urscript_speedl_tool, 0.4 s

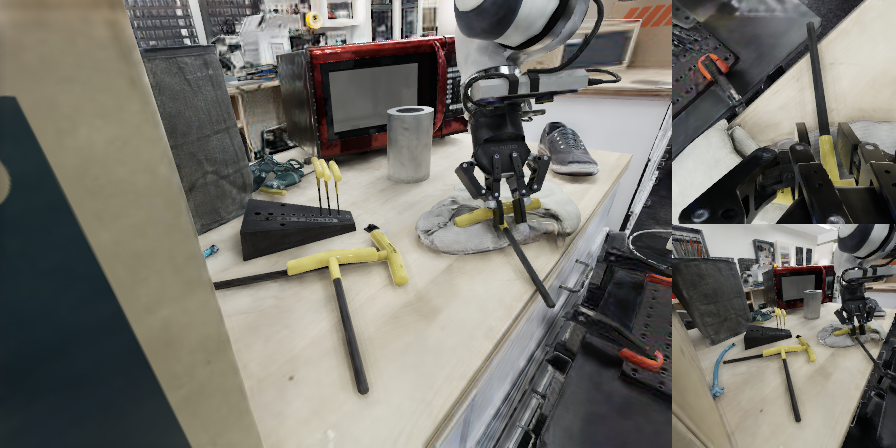R 240 246 430, 1 80 -60, -100 2 1, 27. Camera 294, -4 48 87, 100 8 0

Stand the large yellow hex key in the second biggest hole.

speedl(in_tool([0.001, -0.001, -0.001, -0.02, -0.01, 0.00]), a=5)
rq_move(174)
